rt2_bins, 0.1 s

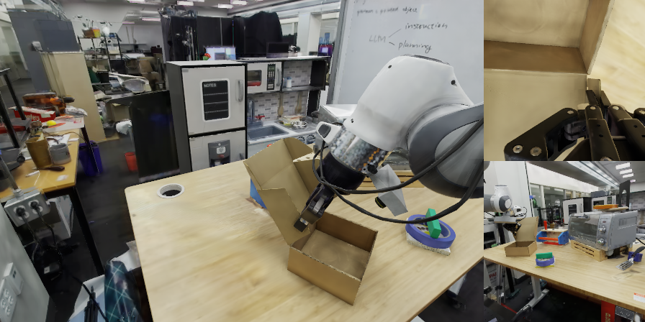R 538 322 135, 26 28 -92, -51 85 12, 3. Camera 266 634 475, 76 -47 -44, -52 -85 0

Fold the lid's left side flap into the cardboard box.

0 128 128 128 128 129 128 255
